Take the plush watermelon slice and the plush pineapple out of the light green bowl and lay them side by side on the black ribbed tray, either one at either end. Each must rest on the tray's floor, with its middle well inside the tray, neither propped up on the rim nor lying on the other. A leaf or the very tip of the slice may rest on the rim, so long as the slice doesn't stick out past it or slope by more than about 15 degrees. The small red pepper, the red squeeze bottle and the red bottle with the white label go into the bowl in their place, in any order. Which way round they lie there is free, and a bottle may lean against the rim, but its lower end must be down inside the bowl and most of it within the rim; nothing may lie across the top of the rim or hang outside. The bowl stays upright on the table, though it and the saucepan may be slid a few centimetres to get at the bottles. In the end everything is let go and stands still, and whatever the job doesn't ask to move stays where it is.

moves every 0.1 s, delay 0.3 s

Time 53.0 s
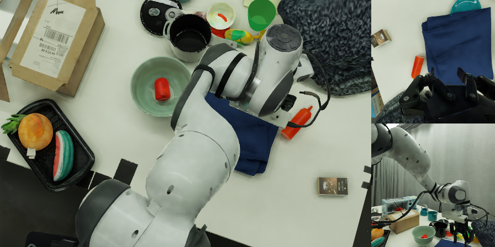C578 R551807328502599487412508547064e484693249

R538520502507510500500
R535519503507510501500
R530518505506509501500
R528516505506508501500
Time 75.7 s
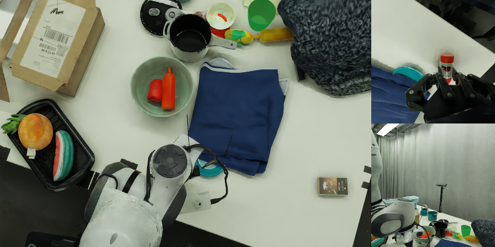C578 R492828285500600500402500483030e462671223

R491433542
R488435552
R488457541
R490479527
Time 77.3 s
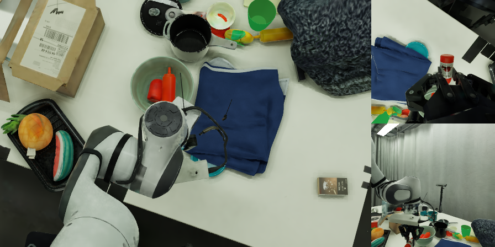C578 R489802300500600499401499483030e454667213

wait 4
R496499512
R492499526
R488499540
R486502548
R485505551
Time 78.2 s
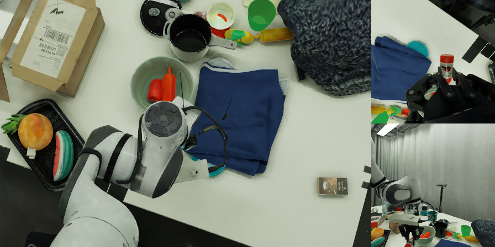C578 R489802301500600500402500482030e454667213

R486507551498503500490
R488508551498503500490
R489508551498503499490
R489509551497502499490
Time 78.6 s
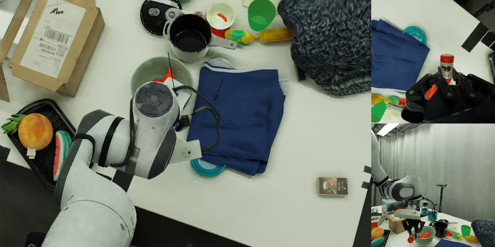C578 R484800315499600503402500481030e456669220

R489510550497502499490
R490511547497502499490
R494511538497503499490
R498517526497503499490
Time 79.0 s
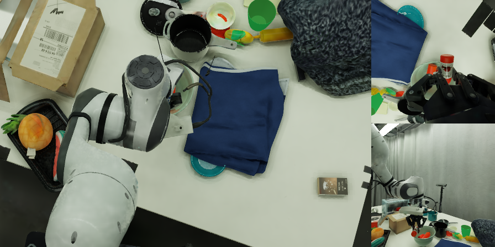C578 R480801327499600503402500481030e459672228

R501522517497503498490
R502524510497502498490
R502523508498502498490
R502520508499502498490
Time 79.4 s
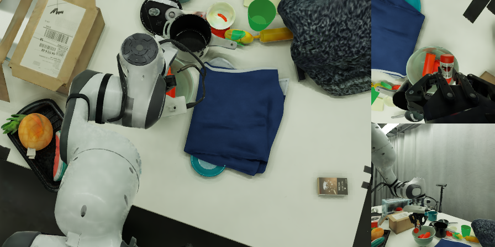C578 R477803337498600503402499481030e461676236

R503517509500502498490
R503515509500502498490
R503515508500503497490
R503515508500503497490
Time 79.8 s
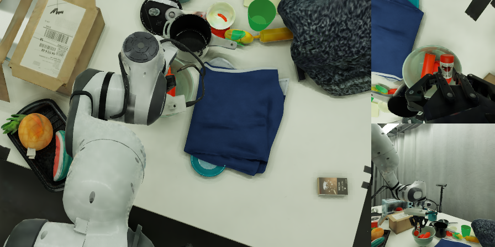C578 R477808338498600501402498481030e463678240

R503514508500502497490
R503511507500502497490
R504508506500502497490
R505506506500502497490
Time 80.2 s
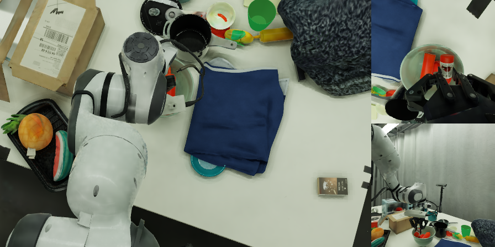C578 R476811339498600500402498482030e464679242

R505505505501502497490
R505506505500502498490
R504506504
R502504503
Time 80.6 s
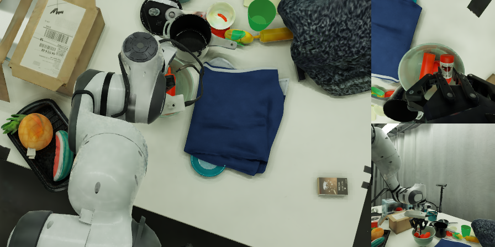C578 R476812340498600500402498482030e464680243

R501502502
hold
hold
hold
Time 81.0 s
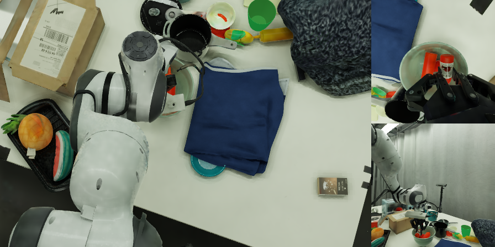C578 R477814341500600500401500483030e464681244

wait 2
R500499499500500500525
R500499499500500500525
R500499499500500500525
R500499499500500500516
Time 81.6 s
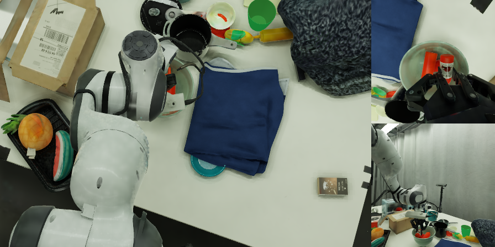C578 R477814341500600500401500484030e464681244

R500486499500500500507
R500473499
R499453501
R498438501
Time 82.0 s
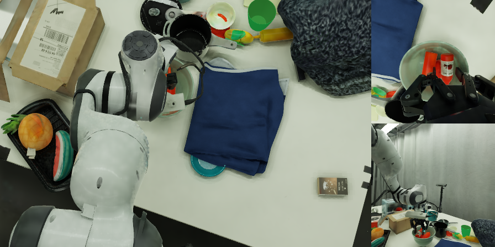C578 R477814341500600500401500484055e464681244

R495427506
R491423510
R490445507
R490469503499499502500
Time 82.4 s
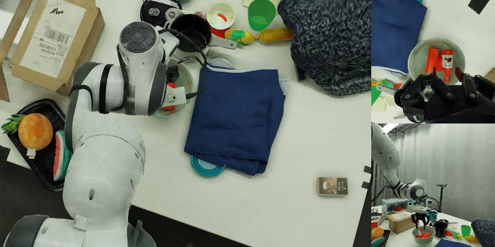C578 R479800344502600502401502484054e462678240

R492490498498499503500
R493501495498499503500
R494502495497499503500
R494502496498499503500
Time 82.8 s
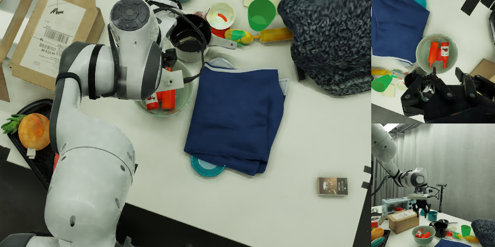C578 R478786347503600503401503485054e460675235

R494502497498499503500
R496501499
hold
hold
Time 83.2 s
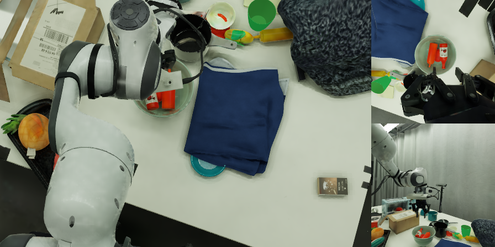C578 R477786346502600501401502485054e460675235

R502500502
R502500502
R501500501
R501500501
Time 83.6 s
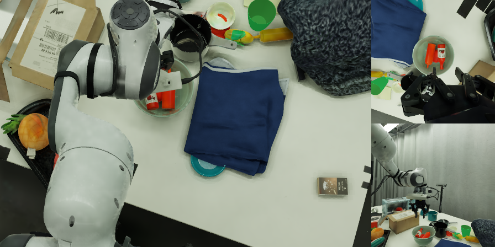C578 R476786345500600500401500484054e460675235

hold
hold
hold
hold
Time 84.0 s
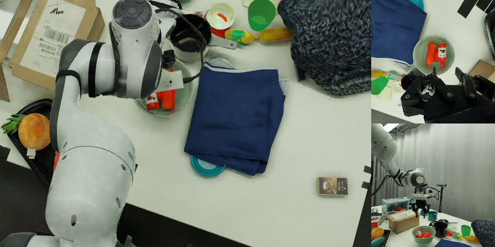C578 R477786346500600501401500484054e460675236

hold
hold
hold
hold
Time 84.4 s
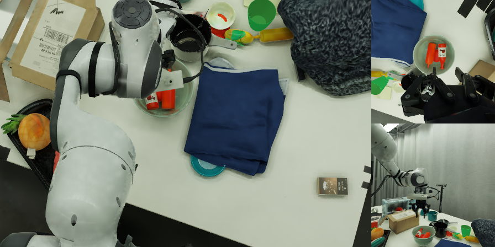C578 R476786346500600501401500484054e460675236

hold
hold
hold
hold
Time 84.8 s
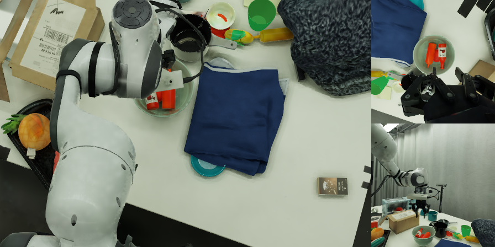C578 R476786346500600501401500484054e460675236

hold
hold
